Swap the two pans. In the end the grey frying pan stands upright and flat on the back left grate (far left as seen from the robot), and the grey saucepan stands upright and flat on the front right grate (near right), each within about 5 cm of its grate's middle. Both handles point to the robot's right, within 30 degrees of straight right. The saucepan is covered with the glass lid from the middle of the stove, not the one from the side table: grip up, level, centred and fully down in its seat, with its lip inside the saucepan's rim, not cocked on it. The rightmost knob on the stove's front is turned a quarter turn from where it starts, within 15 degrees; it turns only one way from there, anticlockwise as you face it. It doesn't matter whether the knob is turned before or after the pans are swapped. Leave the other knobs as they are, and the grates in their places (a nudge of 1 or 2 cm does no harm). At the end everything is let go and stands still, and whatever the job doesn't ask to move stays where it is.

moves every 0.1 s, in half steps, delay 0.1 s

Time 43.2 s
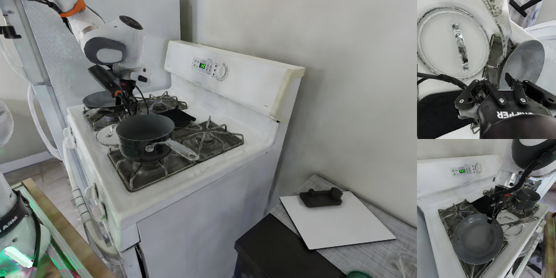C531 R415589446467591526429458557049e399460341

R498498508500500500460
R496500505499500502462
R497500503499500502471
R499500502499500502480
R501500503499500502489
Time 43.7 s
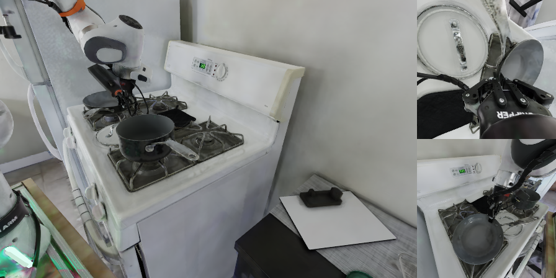C531 R414589446467591526429458556009e399460341

R500498500499500502494
R500496500499500502494
R500496500500500500494
hold
hold
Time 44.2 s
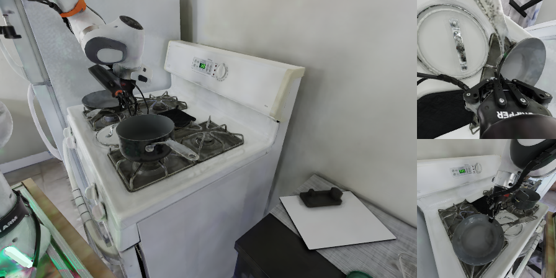C531 R414589446467591526429458556006e399460341

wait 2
R500486500
R500476500
R500444500
R500414500
R496398499
R494392498
R492416493
R492444491
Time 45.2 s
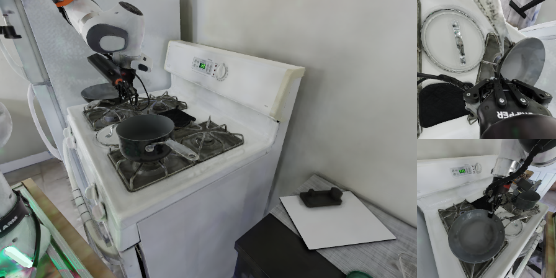C531 R415579448468591526428459555007e399459337

R493466489
R493480489
R493484489
R494484492
R494482492
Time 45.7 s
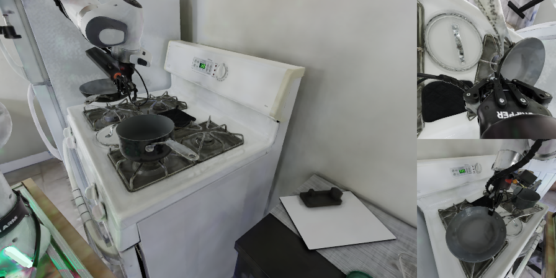C531 R415576447467591526428458556007e399458333

R494484494
R494488494
R496496494
R497502495
R499504497
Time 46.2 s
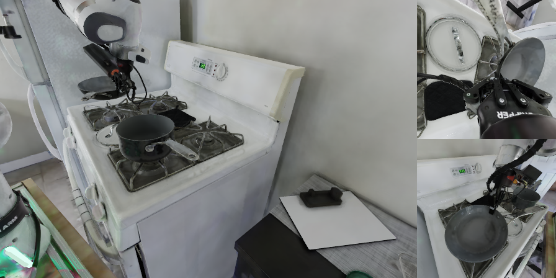C531 R414573447467591526429458556007e399458331

R499504502
R501502504
R503502505
R503502505
R504502506
R504502506
R513502513
R521502520500498500494
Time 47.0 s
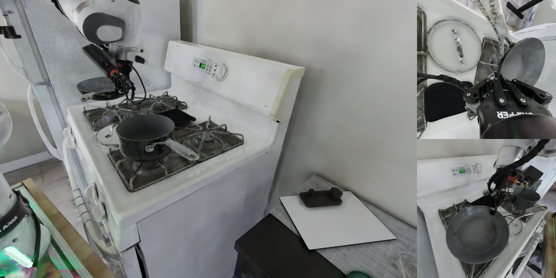C531 R414573446467591526429458556007e399458331

R544502540500492500494
R564502561500488500494
R592506585500480500494
R615510605500476500494
R629514618497474501494
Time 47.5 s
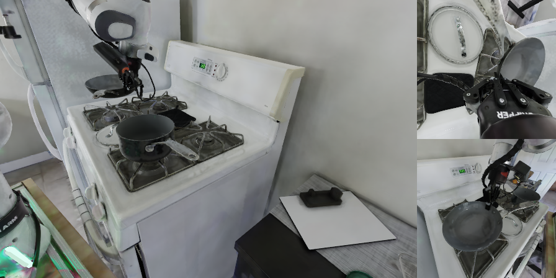C531 R422572452467591526427458554007e401460338

R635516628497472501494
R633520634499472504494
R630522637499470504494
R623534633501472504494
R616544629501472504494
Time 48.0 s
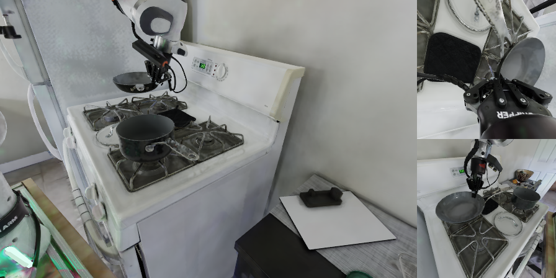C531 R446571470465592520420460545007e409471360

R586572604500478506494
R557596582502482507494
R528596556501486509494
R509580537503490509494
R498552525503492509494
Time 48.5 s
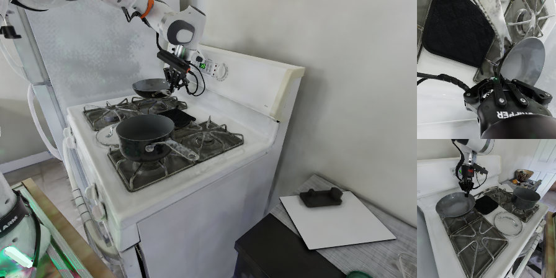C531 R460582483466593515416462538007e418489376

R496530518505494510494
R497514516507494511494
R498510512507494511494
R497510509507494511494
R497512509505496510494
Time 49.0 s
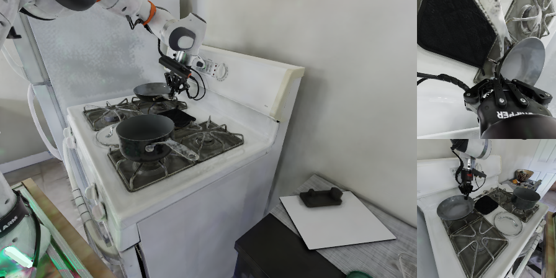C531 R460586485465593515415462537007e419492379

R495512509505496510494
R493512508505496510494
R496512507504496508494
R499510504503496505494
R499504502
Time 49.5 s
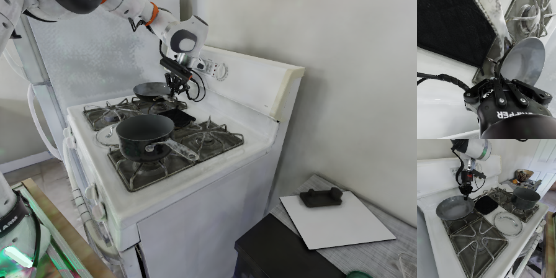C531 R460587486462591516416459535007e421494379

R499502502
R501502503
R503504503
R503504503
R503504503500502500536
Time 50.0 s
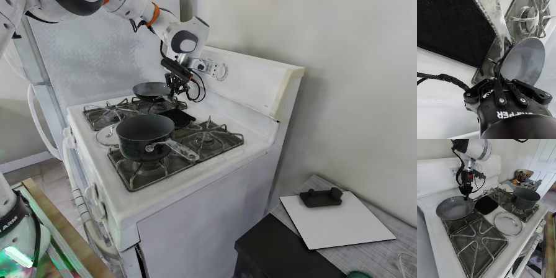C531 R459587486461591516416457534007e421494379

R503504503500502500536
R503504503500502500535
R506510500499500497526
R506516496497500497517
R506518494497500497508
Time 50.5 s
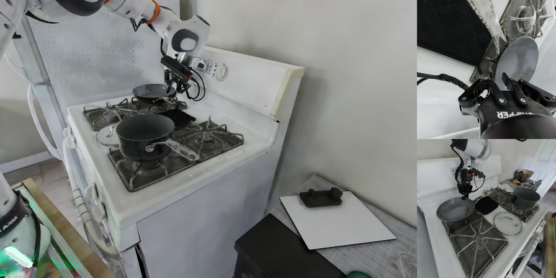C531 R459586487459590517417456534038e422494379

R506518494
R506518494
R506518494
R506518494
R506518494
R506518494
R506518494
R513506492
R518492489
R530456480497502495500
R541422471496502492500
R521400444494504487500
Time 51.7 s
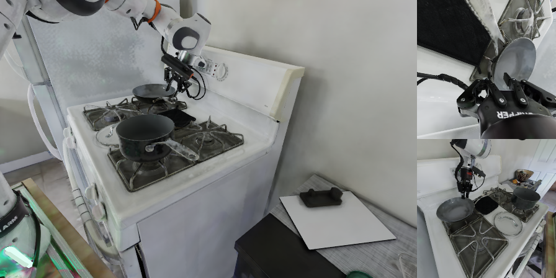C531 R460583487459589517417455533042e422493378

R495388414490508484500
R450402383485510480500
R417422357484512478500
R393452339483514475500
R387474326483516474500
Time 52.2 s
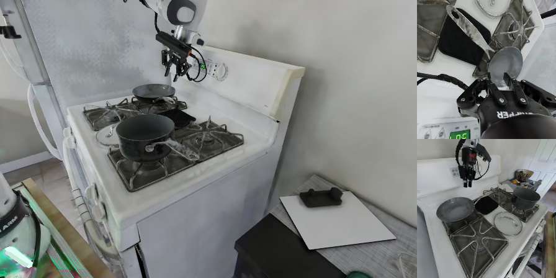C531 R459563477467593515414464536042e416480367

R384498316485516474500
R383512312485516474500
R385528313487514477500
R386540315489514475500
R388556322491512476500
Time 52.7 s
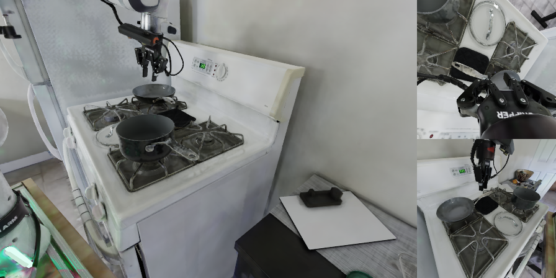C531 R442559453482598507413481546042e403462344

R389568327491512476500
R396582337492510479500
R403590348492510479500
R423582376496506482500
R442568401498504487500
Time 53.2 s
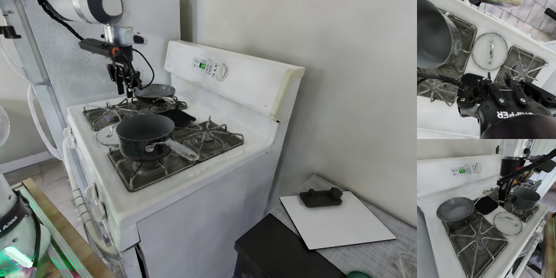C531 R425570429495600500415496552042e398457324

R464546431501502490500
R478528453502502492500
R486518466504502495500
R487514470
R488514473
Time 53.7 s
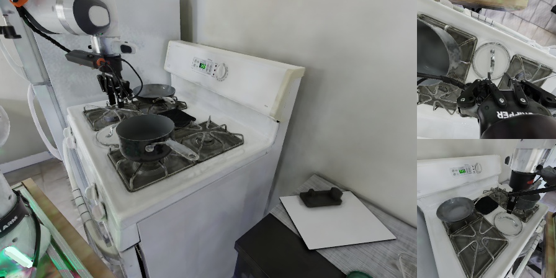C531 R421575422498600499416499554042e396456319

R489514471
R487516470
R487514475
R490512480
R496508488
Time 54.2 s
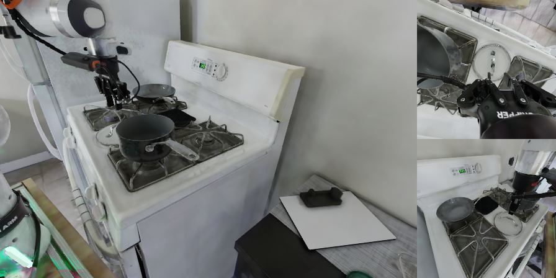C531 R419576420500600500416500554042e396456316

R501504496
R504502501
R505500504
R503500505
R503500505
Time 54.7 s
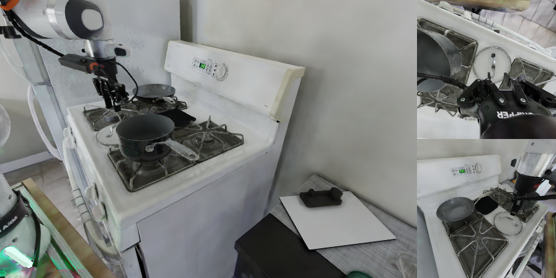C531 R419577418500600500416500554042e396456314

R503500505
R503500505
R503500505
R503500505
R501502504
R501502504
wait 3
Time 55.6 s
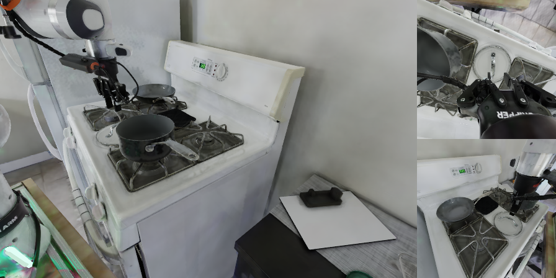C531 R419577419500600500416500554042e396456315

hold
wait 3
R501512496
R502524494500504500500
R504554493
R504582493500506500500
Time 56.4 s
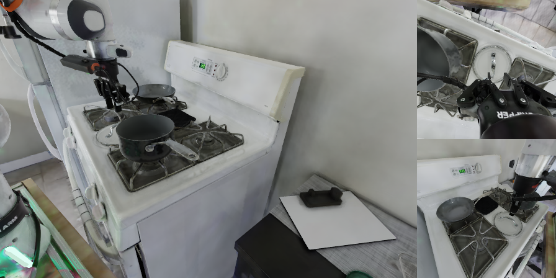C531 R419578419500600500416500554042e396456317

R504594493500506500500
R502594494
R501572496
R499548497
R499526497504506501500
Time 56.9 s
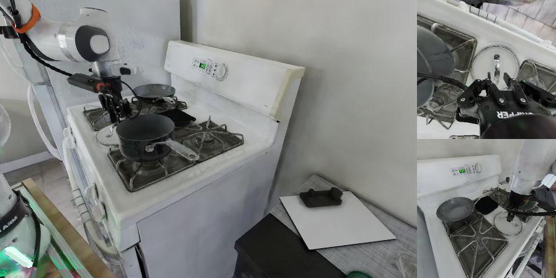C531 R420592419501600498416502555042e397457326

R497510497504506501500
R497504497504506501460
R497502497504506501460
R497502497504506501460
R497502497504506501470
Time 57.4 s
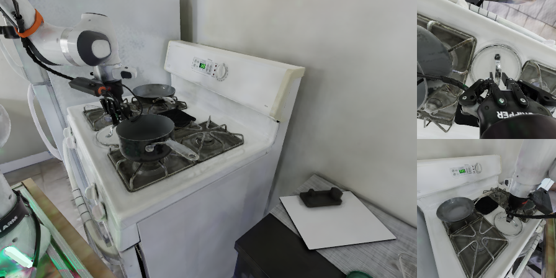C531 R420594419501600498416502555026e398457328

R496502494504506501479
R496502492504504501484
R496502492501502503484
R496502492501502503484
R496502492
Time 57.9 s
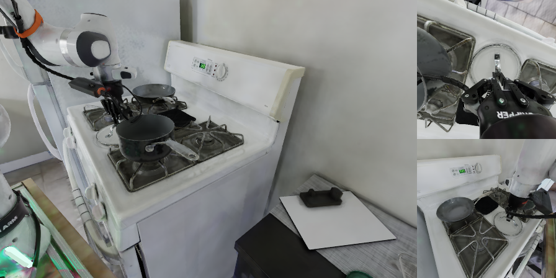C531 R420594419501600500418501557016e398457328

R496502492
R496502492
R497502495
R499502496
hold
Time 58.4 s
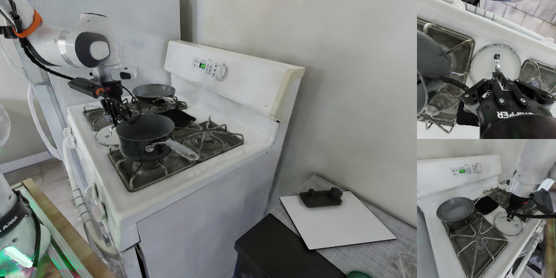C531 R420594419500600501418500557016e397457326

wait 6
R499490497
R499480497
R499448497
R499414497
R498364499
R503322511
R518294510505502497490
R528284503506506496490
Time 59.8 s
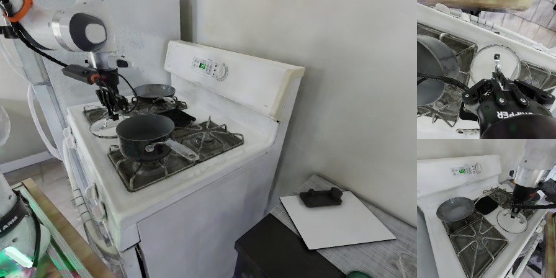C531 R419582416498600498418500557016e396456317

R571328469504520495490
R609374439504534495490
R639424415502544494490
R652454403500550494490
R639470409500548494490
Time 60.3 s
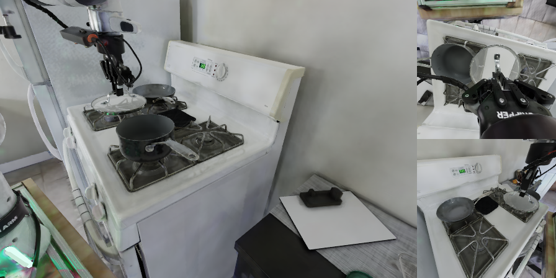C531 R433559407497600499427498568016e393458300

R622476418500546494490
R588474443502536494490
R565472462502528494490
R540470482500518494490
R525470494501512492490
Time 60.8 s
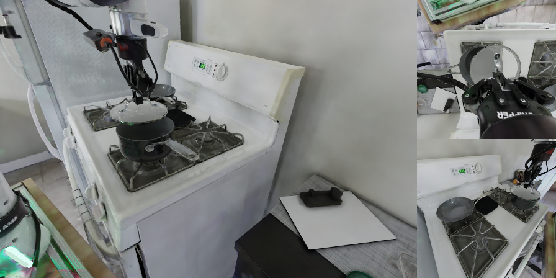C531 R450559393497600500443498582016e390459296

R519470500501508492490
R518470502500506494490
R518470504500506494490
R518470504500506494490
R515472505502506494490
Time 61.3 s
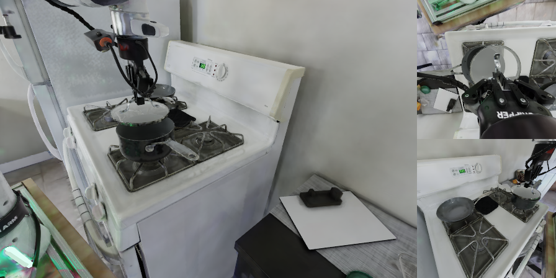C531 R451559392498600499445499583016e390459295

R511476506
R507486504
R503494503
hold
R499504504
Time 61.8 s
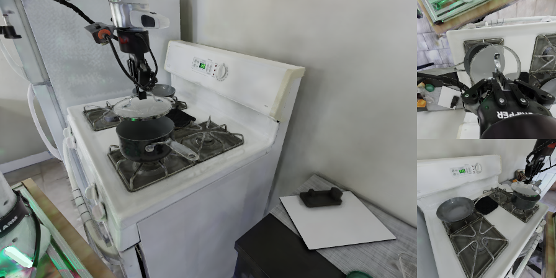C531 R453555393500600501447500585016e390459294

R499504502
R499504502
R502504501
R502504501
R502504501
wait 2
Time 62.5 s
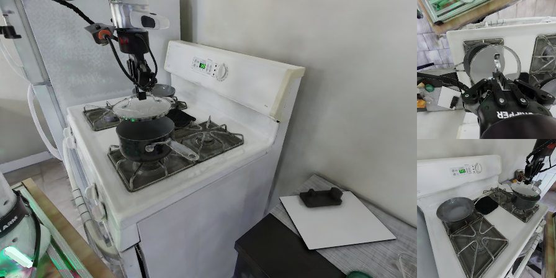C531 R453556393500600500447500585016e390459294

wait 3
R503502497502500501490
R502504492505500504490
R504510480510498508490
R506514470517498512490
R502520461522496516490
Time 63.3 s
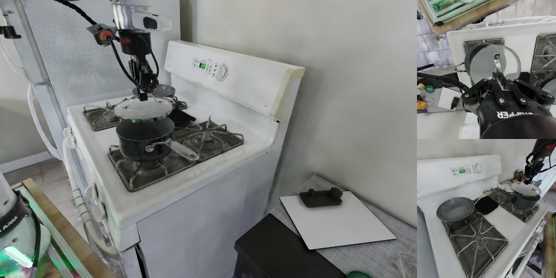C531 R454556391499600501448499585016e391459293

R497522457528496518490
R494526462525496514490
R490530472522496509490
R486526485515496505490
R485522495512496502490
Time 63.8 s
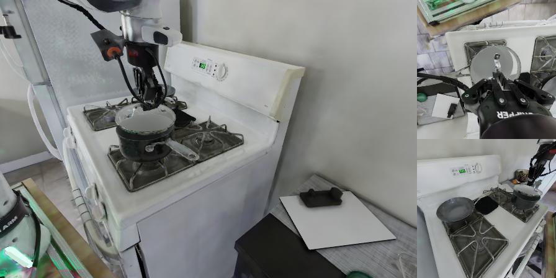C531 R457560384491599509449488585016e391461288

R485514499510496501490
R489508501510496501490
R492504498510496501490
R496504494510496501490
R497504491510496501490
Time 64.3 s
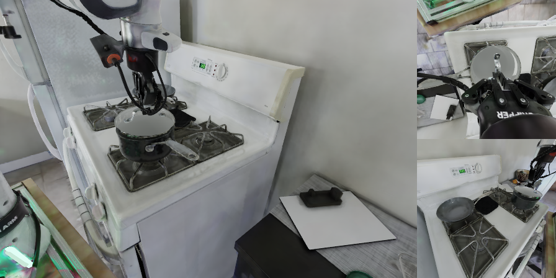C531 R457562383490599510449487585016e391461288

R497504491510496501490
R497504489508496501490
R497502489508496501490
R495506490505496497490
R494508492501496496490
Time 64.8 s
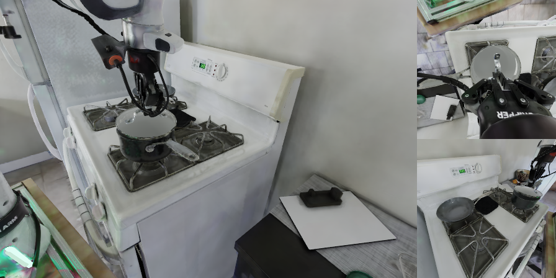C531 R458562382490599510449486585016e391461287

R491514495496496492490
R491518497491496489490
R490522499486496485490
R491524501485500482490
R494524500486500485490
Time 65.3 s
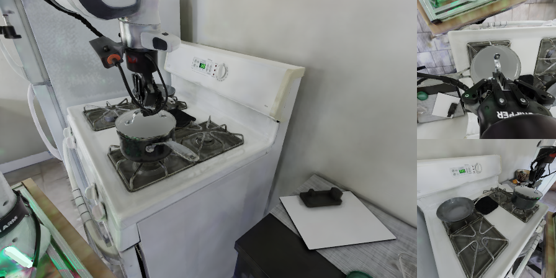C531 R458563382494600506446492584016e390461288

R494522500489502488490
R496516499494502492490
R499512497498502493490
R499512497
R499510497
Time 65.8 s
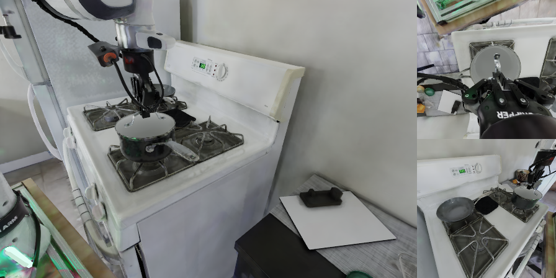C531 R457565383498600500446499584016e390460291

R499510497
R499510497
R497508495
R499504496
hold
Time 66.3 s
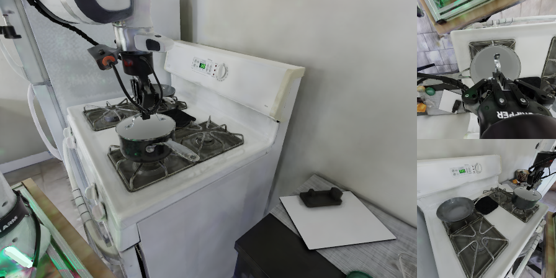C531 R457566383500600500446500584016e389460292

hold
hold
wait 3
R499500497500500500529
R498500499500498500529
R498500499499500502529
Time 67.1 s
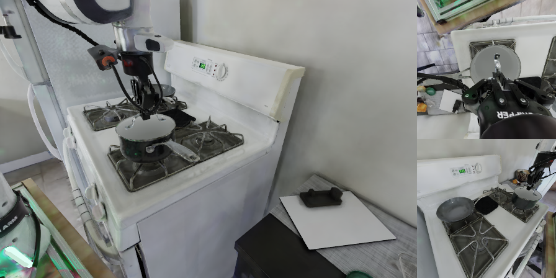C531 R457566382501600500447500585020e388460292

R496500501499500502521
R495500503499500502512
R495500503
R495500503
R495500503
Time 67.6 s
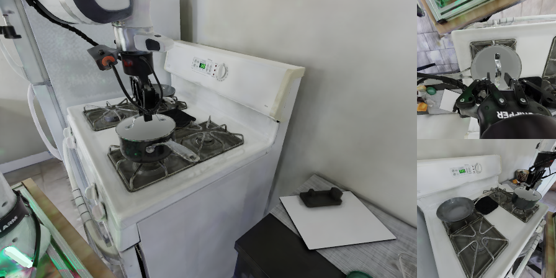C531 R457566382501600500446501584046e388460291

R495500503
R495500503
R495500503
R495500503
hold
R499490502501500503540
R499480502502500501540
R501452503502500501540
R503426503502500501533
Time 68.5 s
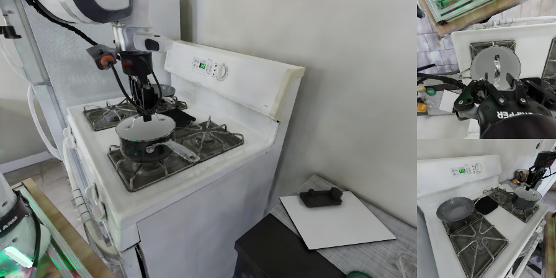C531 R456566382500600499446501584060e388460291

R504402508502500501524
R504388512502500501516
R504386518500498500507
R507388523
R507412523
